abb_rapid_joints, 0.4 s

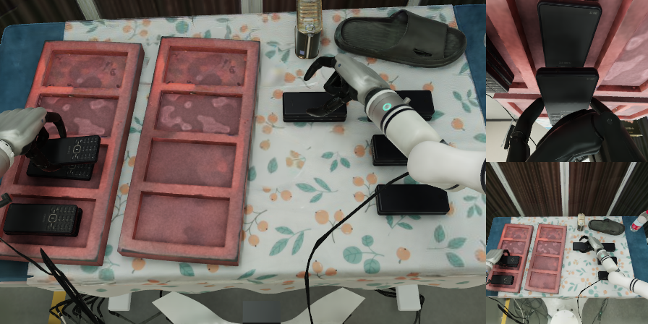R joints 50 -92 21 -73 -44 33 3, 507 -85 112, -1 95 -32, 100 2 1, 65, tips -37 85 125, -51 139 138, -41 82 79, -53 83 61, -69 81 50. L joints -2 -86 -59 -84 -4 7 112, 411 377 83, 0 -63 -77, 100 0 0, 54, tips 35 86 122, 58 130 138, 53 77 89, 60 78 64, 75 77 52. Camera 1 -3 890, 43 5 -90, 2 -100 -4
T_ROB_R: MoveAbsJ [50.0,-92.0,21.5,-73.0,-43.9,33.1,2.7], vmax, fine, tool0;
T_ROB_R: g_MoveTo 65.1;
T_ROB_R: Set_thumb [-37.4,85.5,125.5];
T_ROB_R: Set_index [-50.6,139.0,138.1];
T_ROB_R: Set_middle [-41.4,81.7,78.7];
T_ROB_R: Set_ring [-52.5,82.9,60.9];
T_ROB_R: Set_little [-68.6,80.7,49.5];
T_ROB_L: MoveAbsJ [-2.4,-86.5,-59.5,-83.6,-3.8,7.0,112.4], vmax, fine, tool0;
T_ROB_L: g_MoveTo 53.5;
T_ROB_L: Set_thumb [34.7,86.1,121.8];
T_ROB_L: Set_index [57.5,129.8,137.7];
T_ROB_L: Set_middle [52.9,77.2,89.2];
T_ROB_L: Set_ring [59.7,77.9,64.3];
T_ROB_L: Set_little [74.7,76.8,51.9];

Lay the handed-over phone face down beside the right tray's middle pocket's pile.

T_ROB_R: MoveAbsJ [35.0,-95.0,29.0,-72.9,-79.8,31.4,36.6], vmax, fine, tool0;
T_ROB_R: g_MoveTo 75.0;
T_ROB_R: Set_thumb [-37.3,85.7,125.2];
T_ROB_R: Set_index [-50.7,138.6,138.1];
T_ROB_L: MoveAbsJ [-3.4,-88.2,-57.7,-89.2,-14.5,1.4,103.1], vmax, fine, tool0;
T_ROB_L: g_MoveTo 36.6;
T_ROB_L: Set_thumb [34.7,86.0,121.9];
